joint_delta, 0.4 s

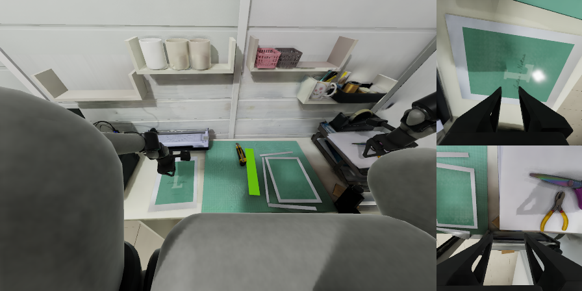R joints -8 88 5 -99 37 72 -47, 421 -563 221, 14 -5 -99, 12 -99 7, 58. L joints -57 58 -82 -95 16 33 -39, 431 277 65, 3 -8 -100, -97 -26 0, 32. Torso joints 671. Base. Camera 64 59 626, 70 -1 -72, 0 -100 1

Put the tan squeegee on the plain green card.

R398440385441396605461514 L500500500500500500500499
